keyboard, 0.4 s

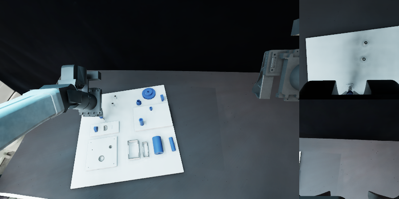R 280 328 232, 6 67 74, 100 0 -8, 73. L -246 508 285, 0 88 47, 100 1 -1, 11. Camera 561, -8 82 56, 100 9 0

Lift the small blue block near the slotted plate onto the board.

L> f10 s2 k2 x11
